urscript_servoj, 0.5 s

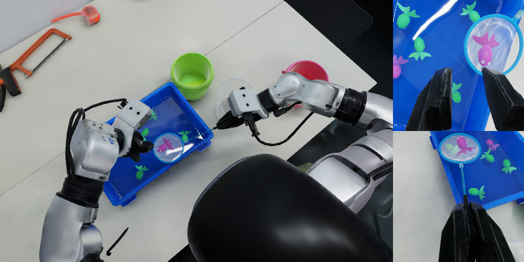R joints 11 -73 -9 -30 47 19 46, 211 -140 153, 33 75 -57, 92 -39 1, 4. L joints -89 38 -63 10 -36 64 -60, 299 17 138, -7 -44 -89, -97 -19 17, 31. Camera 96 39 726, 24 -21 -95, -66 -75 0
servoj([0.1851, -1.2756, -0.1526, -0.5167, 0.8123, 0.3233, 0.8080]) # right
rq_move(242) # right
servoj([-1.5459, 0.6677, -1.0922, 0.1804, -0.6352, 1.1141, -1.0401]) # left
rq_move(157) # left

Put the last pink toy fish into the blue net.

rq_move(255) # right
servoj([-1.3226, 0.8162, -1.0008, 0.0726, -0.5094, 0.8292, -0.7581]) # left
